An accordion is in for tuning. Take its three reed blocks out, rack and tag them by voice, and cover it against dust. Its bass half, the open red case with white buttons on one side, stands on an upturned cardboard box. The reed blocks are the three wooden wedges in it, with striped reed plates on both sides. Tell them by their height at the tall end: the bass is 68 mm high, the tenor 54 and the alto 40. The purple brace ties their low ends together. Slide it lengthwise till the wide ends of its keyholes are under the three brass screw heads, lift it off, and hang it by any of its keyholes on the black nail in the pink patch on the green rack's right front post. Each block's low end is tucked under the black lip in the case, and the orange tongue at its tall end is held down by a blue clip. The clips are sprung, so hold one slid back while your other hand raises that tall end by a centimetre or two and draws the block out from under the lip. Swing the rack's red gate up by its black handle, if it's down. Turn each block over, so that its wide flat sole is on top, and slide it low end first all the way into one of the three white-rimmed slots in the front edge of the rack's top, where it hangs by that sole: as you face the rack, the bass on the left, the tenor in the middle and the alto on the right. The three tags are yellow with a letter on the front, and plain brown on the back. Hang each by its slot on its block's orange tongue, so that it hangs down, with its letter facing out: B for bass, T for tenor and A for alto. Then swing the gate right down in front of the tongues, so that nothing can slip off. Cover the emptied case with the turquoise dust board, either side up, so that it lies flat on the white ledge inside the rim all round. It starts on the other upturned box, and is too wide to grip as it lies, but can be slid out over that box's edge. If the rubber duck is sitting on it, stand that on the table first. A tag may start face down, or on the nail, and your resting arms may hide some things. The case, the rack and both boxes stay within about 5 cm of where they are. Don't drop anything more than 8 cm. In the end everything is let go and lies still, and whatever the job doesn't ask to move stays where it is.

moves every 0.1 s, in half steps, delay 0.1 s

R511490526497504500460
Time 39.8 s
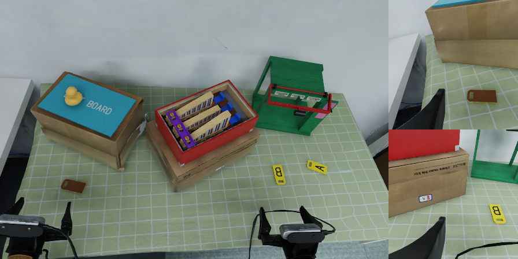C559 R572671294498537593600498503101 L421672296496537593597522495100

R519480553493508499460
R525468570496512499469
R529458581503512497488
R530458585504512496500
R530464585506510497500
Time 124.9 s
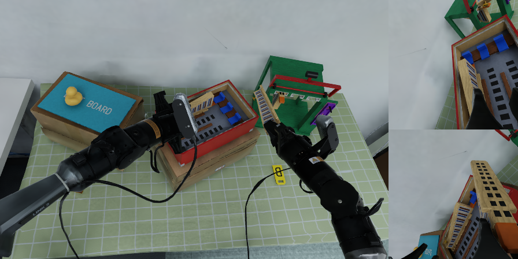C559 R560631333476540588558579480018 L510635345559549564537554424031

R574504514510524477490 L508510529470490497500
R583508514510526474490 L510512534466490496500
R568506512509522478490 L508510527472492495500
R574508511509522473490 L507514525469494496500
R583512511507522469490 L507516531464494494500
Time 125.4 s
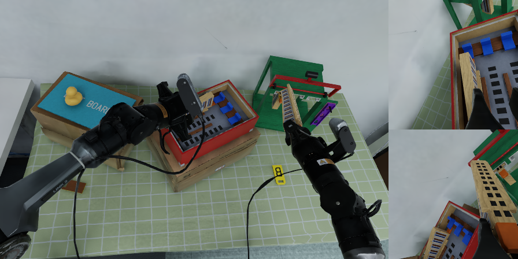C559 R571633335492538592565572476018 L510638350556559558544538418031

R568510509506518473490 L507510525473496494500
R571512506504518469490 L502516527469498493500
R579516505506520464490 L500518533464500491500
R564512505505516472490 L502512524473500494500
R567514502504516469490 L495518526470500491500
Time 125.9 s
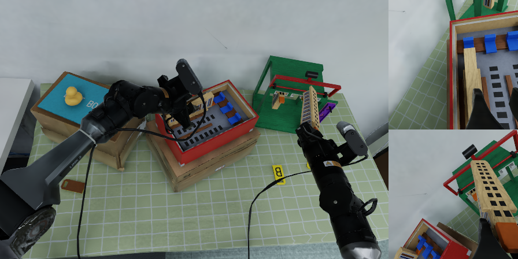C559 R586638336513536593575558468018 L510642357557569543548514414031

R572518501503516465490 L491522533466502490500
R581528498503514459490 L495516523474502492500
R579532497501512455490 L496510513484502496500
R566536496501506455490
R558538496500500453490 L506494500
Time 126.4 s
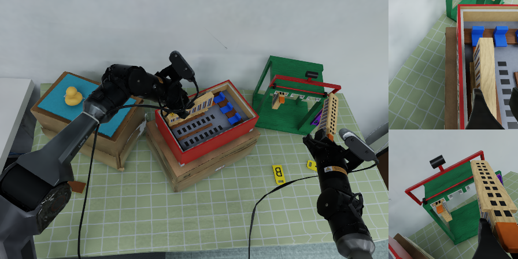C559 R599645336528533590583538460018 L508646361559573533549500413031

R545546495498494455490 L504494501
R532552497497486456490 L504496501
R511558497497476462490 L504498501
R494558497499470469490
R487538499504476481490
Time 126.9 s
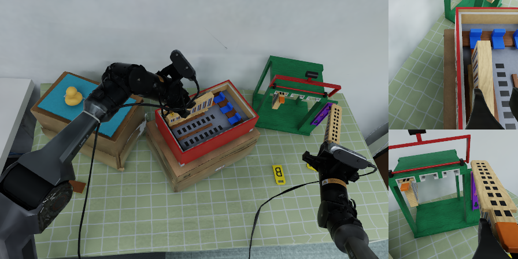C559 R607660334530530591594506467018 L509645361560573533549499413031

R479528502507474490490
R477520504508476494490
R476520505507476495490
R481510512507482498490
R487502517506490500490
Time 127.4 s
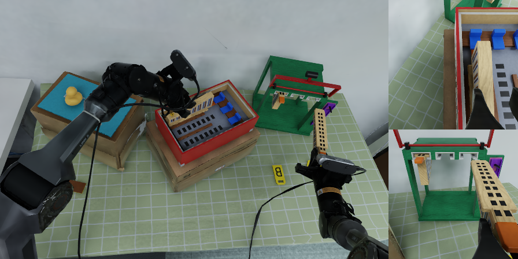C559 R604666334518528594598501481018 L509645361560573533549499413031

R494494519506494500490
R498490523506496500490
R501484525508498500490
R498484526508498500490
R500486524507498501490
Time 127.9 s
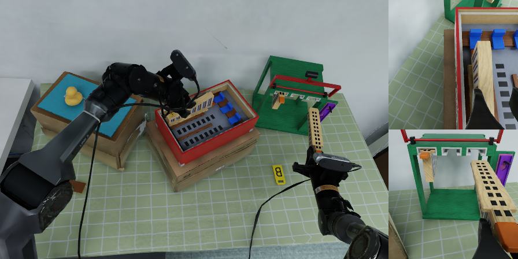C559 R603668337515528595599501484018 L509645361560573533549499413031

R501484517507498501490
R500484511507498501490
R500486508506498500490
R499486507506498500490
R497486509506498500490
R497488506506498500490
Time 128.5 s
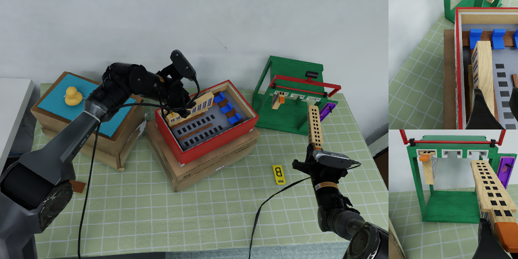C559 R603668339515528595599501484018 L509645361560573533549499413031

R497490506
R499492504
R500494503
hold
hold
